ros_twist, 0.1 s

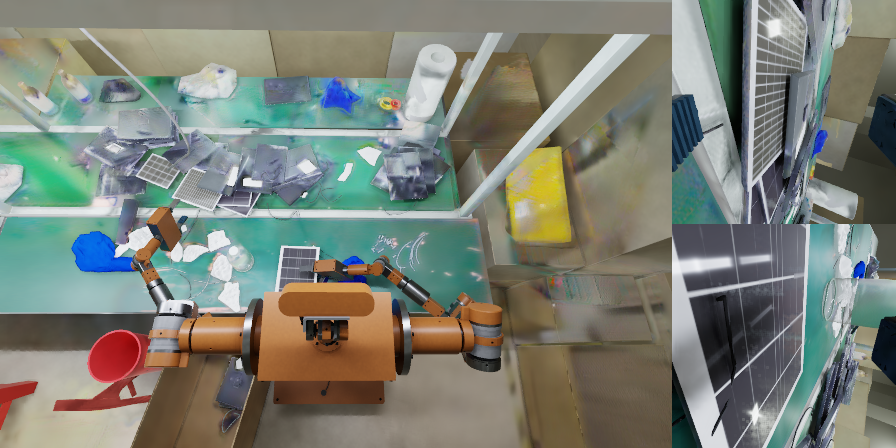R 261 79 54, 7 87 -49, 4 49 87, 88. L 511 619 88, 90 -18 -40, 41 0 91, 86. Camera -33 -8 1342, 36 -1 -93, 0 -100 1

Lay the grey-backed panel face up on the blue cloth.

right_twist: {linear: {x: -0.005, y: -0.098, z: 0.023}, angular: {x: 0.00, y: 0.00, z: 0.00}}
right_gripper: {position: 0.088}
left_twist: {linear: {x: 0.088, y: -0.084, z: -0.043}, angular: {x: 0.00, y: 0.00, z: -0.53}}
left_gripper: {position: 0.087}
